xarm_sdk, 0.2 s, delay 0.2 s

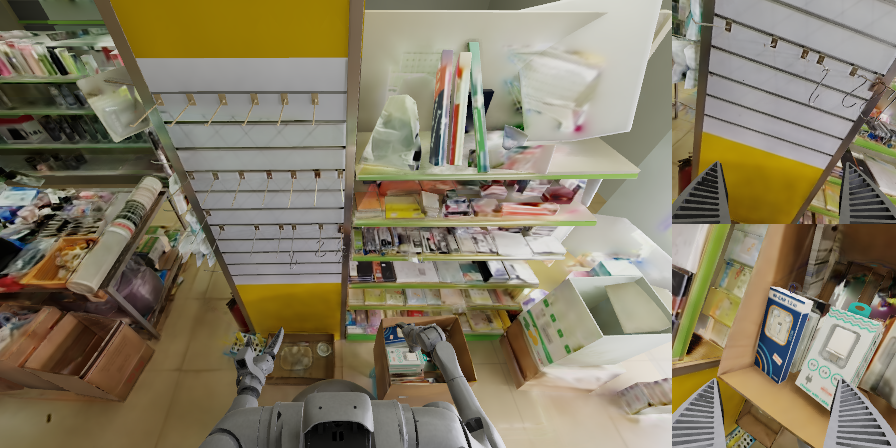R 462 -318 954, 39 8 -92, -82 -41 -39, 119. L 348 265 1242, 92 0 -39, 13 -95 29, 119. Camera -116 6 2311, 70 0 -72, 0 -100 0
right.set_servo_cartesian([462.1, -318.4, 954.1, -156.9, -5.3, -65.9])
right.set_gripper_position(842)
left.set_servo_cartesian([347.8, 265.2, 1242.0, 144.0, -60.8, 40.0])
left.set_gripper_position(841)

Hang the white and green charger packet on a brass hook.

right.set_servo_cartesian([435.0, -334.4, 877.0, -169.1, -1.2, -83.2])
left.set_gripper_position(840)
